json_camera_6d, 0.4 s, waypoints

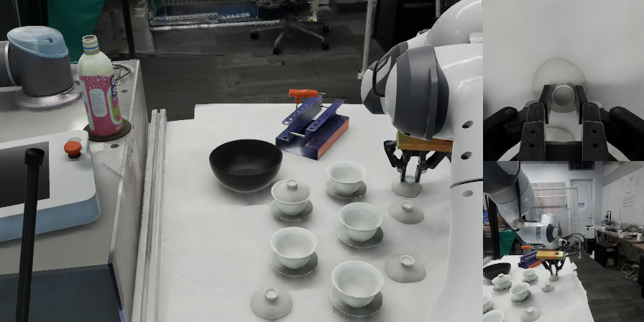R 381 34 1191, 4 79 61, 99 4 -13, 25. Camera 732, -4 -83 -55
{"arm": {"position": [0.381, 0.034, 1.191], "rotation": [0.129, -0.607, 0.784, 0.991, 0.043, -0.129], "gripper": 0.025}}

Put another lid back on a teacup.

{"arm": {"position": [0.371, -0.013, 1.159], "rotation": [0.105, -0.607, 0.787, 0.993, 0.029, -0.111], "gripper": 0.000}}
